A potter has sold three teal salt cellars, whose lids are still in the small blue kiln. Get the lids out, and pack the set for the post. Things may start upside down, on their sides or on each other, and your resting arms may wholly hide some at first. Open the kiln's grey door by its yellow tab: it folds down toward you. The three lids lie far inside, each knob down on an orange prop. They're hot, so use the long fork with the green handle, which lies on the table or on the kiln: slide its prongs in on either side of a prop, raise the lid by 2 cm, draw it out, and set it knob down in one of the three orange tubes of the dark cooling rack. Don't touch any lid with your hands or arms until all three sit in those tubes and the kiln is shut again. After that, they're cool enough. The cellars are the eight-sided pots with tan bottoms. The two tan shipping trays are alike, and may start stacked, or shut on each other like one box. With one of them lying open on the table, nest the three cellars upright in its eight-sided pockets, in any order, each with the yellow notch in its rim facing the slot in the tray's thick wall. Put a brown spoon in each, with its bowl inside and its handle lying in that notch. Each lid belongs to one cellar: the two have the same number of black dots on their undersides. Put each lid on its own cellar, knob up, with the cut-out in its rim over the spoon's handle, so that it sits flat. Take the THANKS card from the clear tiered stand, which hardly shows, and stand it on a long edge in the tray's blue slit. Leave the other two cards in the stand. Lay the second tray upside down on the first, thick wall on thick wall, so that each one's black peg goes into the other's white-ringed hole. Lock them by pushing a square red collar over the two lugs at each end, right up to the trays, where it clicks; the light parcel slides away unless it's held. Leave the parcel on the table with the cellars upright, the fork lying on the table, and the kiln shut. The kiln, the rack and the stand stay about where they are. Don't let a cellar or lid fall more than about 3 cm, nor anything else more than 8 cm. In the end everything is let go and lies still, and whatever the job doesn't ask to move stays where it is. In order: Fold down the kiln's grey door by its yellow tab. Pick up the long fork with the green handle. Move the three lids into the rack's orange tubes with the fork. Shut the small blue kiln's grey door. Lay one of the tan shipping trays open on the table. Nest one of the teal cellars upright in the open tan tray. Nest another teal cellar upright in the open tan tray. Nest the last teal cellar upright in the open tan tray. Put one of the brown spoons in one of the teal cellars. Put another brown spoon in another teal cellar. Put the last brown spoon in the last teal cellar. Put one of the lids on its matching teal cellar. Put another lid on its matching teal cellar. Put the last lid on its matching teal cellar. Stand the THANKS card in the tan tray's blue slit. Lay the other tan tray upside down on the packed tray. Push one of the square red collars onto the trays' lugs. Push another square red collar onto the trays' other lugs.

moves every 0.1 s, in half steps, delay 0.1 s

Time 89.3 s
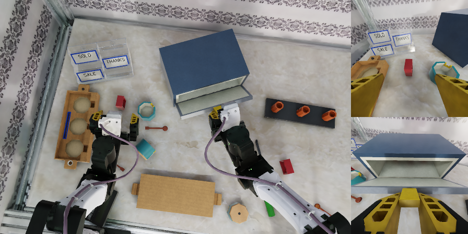C576 R535709309477548585597501525026 L454714310507537593599506490093

R514602453457498488500
R514610453456498486500
R516618452454498488500
R516618452454498488500
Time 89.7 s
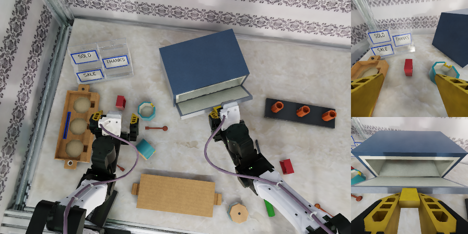C576 R535709309478551583597501525026 L454714310507537593599506490093

R515624455457498488500
R512630457457498488500
R511634459459498489500
R511640459459498489500
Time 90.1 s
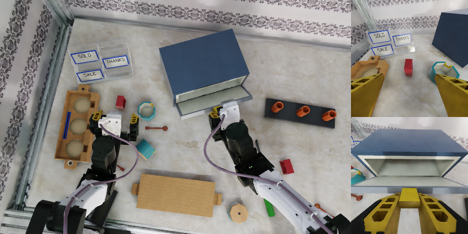C576 R535709309478552582597501525026 L454714310507537593599506490093

R512640457459498489500
R512640457459498489500
R511638459459498489500
R511640459459498489500
R511638459459498489500
R512638457459498489500
R512638457459498489500
R512638457459498489500
R511638459459498489500
R511638459459498489500
R511638459459498489500
R511638459459498489500
R511638459459498489500
R500500500500500500500
hold
R500504500
R502506499
R503506500498500501514
R503506500498500501512
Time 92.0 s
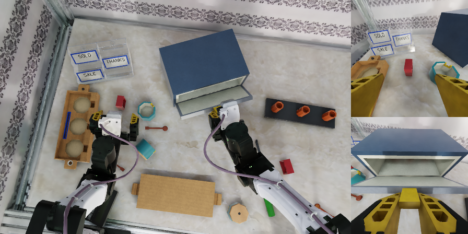C576 R535709309478552582597501525031 L454714310507537593599506490093

R502506499497502500507
R503510498
R503510498
R505512496
